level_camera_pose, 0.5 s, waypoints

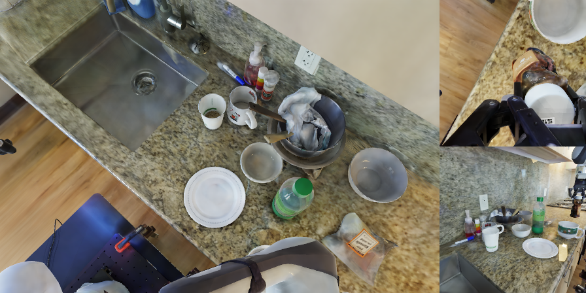R 204 717 -82, 0 100 0, 17 0 99, 47. Camera 933, 0 93 37, 100 0 0
R551679229500600500517500599047

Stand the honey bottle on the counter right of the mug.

R569698217500600499525501597008
